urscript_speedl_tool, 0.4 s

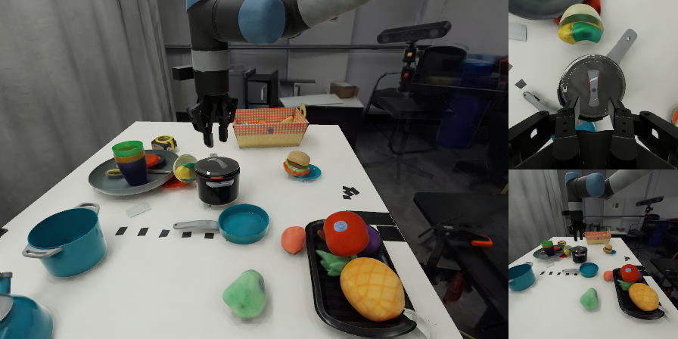R -92 257 608, 0 100 -1, 66 1 75, 36. Camera 427, 0 50 87, 100 0 0

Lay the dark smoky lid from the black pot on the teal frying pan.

speedl(in_tool([0.005, 0.003, 0.088, 0.10, -0.06, -0.03]), a=5)
rq_move(148)
